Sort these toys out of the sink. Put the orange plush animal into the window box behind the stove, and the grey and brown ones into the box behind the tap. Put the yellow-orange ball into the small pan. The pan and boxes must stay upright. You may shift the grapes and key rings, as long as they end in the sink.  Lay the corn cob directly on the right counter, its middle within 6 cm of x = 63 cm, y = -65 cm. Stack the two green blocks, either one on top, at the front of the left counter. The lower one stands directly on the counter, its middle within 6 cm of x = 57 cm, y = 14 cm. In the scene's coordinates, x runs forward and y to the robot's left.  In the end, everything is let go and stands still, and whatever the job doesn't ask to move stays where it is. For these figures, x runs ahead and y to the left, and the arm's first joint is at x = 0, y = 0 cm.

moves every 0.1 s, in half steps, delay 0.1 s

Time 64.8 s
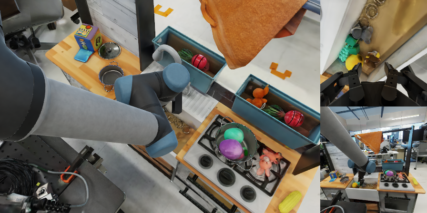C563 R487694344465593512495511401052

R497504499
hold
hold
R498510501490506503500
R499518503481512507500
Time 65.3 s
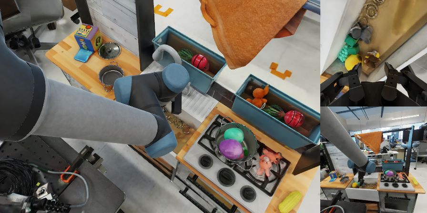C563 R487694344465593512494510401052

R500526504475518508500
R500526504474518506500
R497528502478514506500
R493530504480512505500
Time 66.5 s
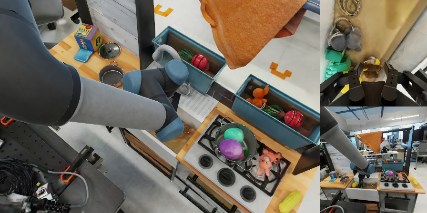C563 R484707345459591493477482404052

R493518500498502501500
R492518502
R491516501
R492516502
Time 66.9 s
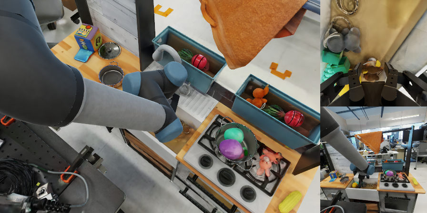C563 R482709345458591492476481405052

R494512501
R496508500
R498504501500500500460
R498502501500500500460
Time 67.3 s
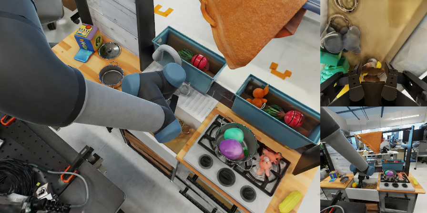C563 R482711345458591492476481405052

R498502501500500500460
R498502501500500500461
R500502500500500500461
R500500500500500500462
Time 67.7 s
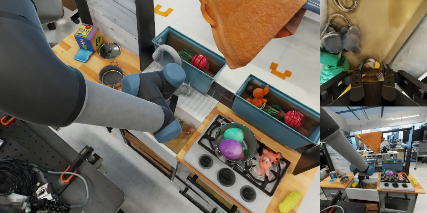C563 R482711345458591492476481405038

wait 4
R500494500
R500488500
R503476501
R503468501
R504462500501500497490
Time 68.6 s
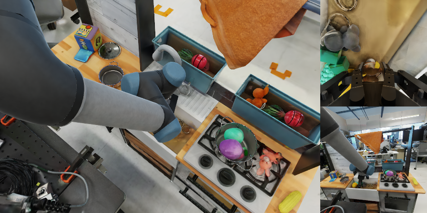C563 R481709345458590492476481405037

R503472501
R504472500
R504470500501502495490
R505460497501502495490
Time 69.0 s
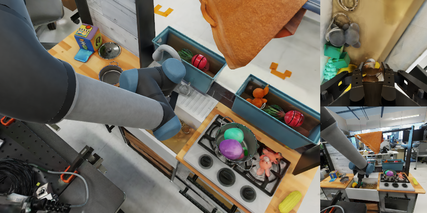C563 R482705345459591493476481405037

R505470497501502495490
R505470497501502495490
R504468495502502492490
R504460495503502489490
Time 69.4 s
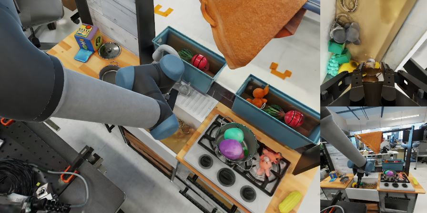C563 R482700345462592494474483405037

R504470495502502492490
R503472494505504488490
R504470491504504484490
R503464489507504480490
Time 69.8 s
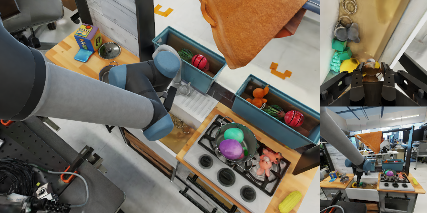C563 R482695344468595496472487405037

R505472493504504486490
R502476492504504484490
R501476490506506478490
R499474487509508472490
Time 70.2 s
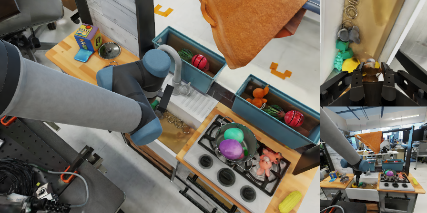C563 R482691342478597500468493405037

R501474486510508473490
R501482490504506484490
R503488494500502493490
R504494500
